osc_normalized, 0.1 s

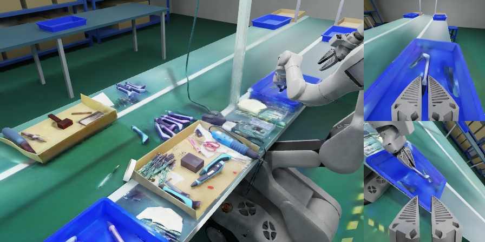R 286 -522 195, 56 -14 -82, 49 -74 46, 40. L 438 -400 65, 17 -71 -68, -97 -23 0, 18. Camera -33 1182 792, 52 -67 -53, -79 -61 0

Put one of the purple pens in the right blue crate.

[0.000, 0.000, 0.000, 0.000, 0.000, 0.000, 0.31, 0.005, 0.005, -0.047, 0.000, 0.000, 0.000, 1.00]
